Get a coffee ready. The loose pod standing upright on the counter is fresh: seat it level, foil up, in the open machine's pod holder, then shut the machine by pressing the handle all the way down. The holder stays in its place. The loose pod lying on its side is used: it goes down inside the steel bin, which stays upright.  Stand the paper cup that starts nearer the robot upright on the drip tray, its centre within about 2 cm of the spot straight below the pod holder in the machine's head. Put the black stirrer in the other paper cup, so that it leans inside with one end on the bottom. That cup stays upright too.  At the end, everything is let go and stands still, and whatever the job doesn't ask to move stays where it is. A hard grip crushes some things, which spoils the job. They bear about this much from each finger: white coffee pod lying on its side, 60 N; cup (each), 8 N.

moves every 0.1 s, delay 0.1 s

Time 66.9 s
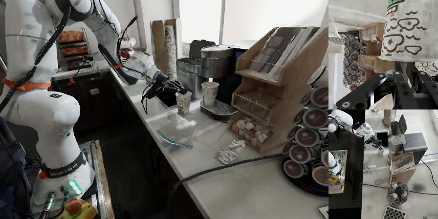C529 R521582440579531447555504584016e422482397

R505506505
R503505504
R502503503
hold
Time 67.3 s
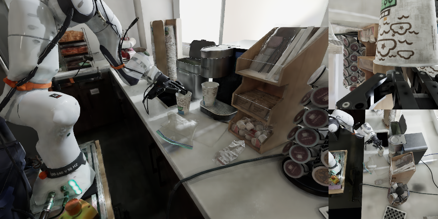C529 R522583441579530447555502583016e422484399

hold
hold
R499499498
R499499498
R499499498
R499499498
R499499498
R499499498
R499499498
R499499498
R499499498
R499499498
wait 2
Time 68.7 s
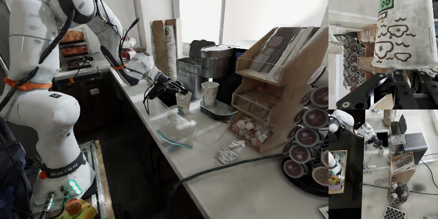C529 R522584441579530447556501583016e423484400

hold
R499486501
R498474502
R490458508500499501510
